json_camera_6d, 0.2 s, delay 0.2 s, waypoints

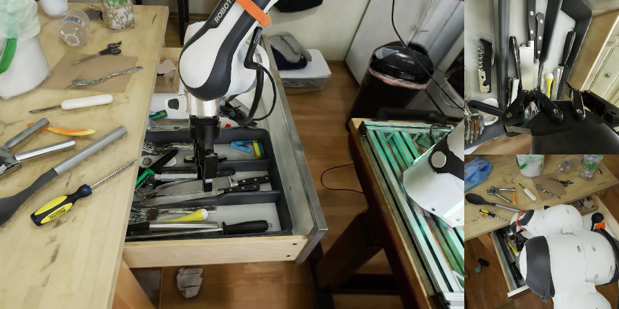R -66 67 661, -4 93 36, 32 35 -88, 57. Camera 666, 6 -65 -76
{"arm": {"position": [-0.066, 0.067, 0.661], "rotation": [0.947, -0.074, 0.311, 0.317, 0.351, -0.881], "gripper": 0.057}}

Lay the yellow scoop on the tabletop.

{"arm": {"position": [-0.068, 0.085, 0.663], "rotation": [0.956, -0.063, 0.285, 0.288, 0.377, -0.880], "gripper": 0.058}}
